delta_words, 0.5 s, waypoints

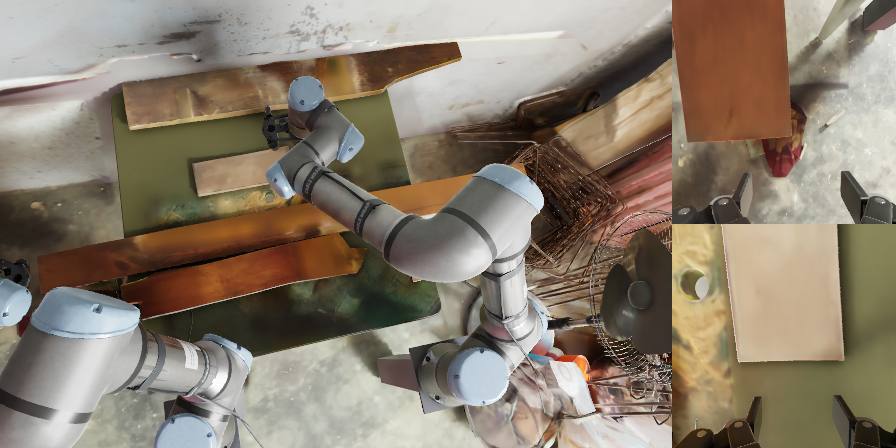R 28 1196 536, 1 100 0, -17 0 99, 60. L -631 1196 141, 0 100 0, 20 0 -98, 73. Camera 1239, 10 96 27, 99 -10 0

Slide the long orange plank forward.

R left 1 down 16 near 1 tipaway 0 close 1 L right 2 down 16 near 6 cw 1 open 14
